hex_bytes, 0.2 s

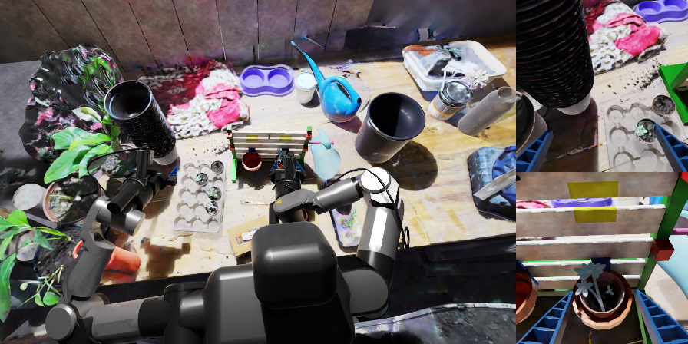R 92 1002 463, 3 49 87, 100 0 -3, 67. L -349 900 405, 10 60 79, 99 2 -13, 101. Camera 1137, -2 92 39, 100 2 0

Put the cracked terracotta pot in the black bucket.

9167E16C873C68E80253F800800800800800800000
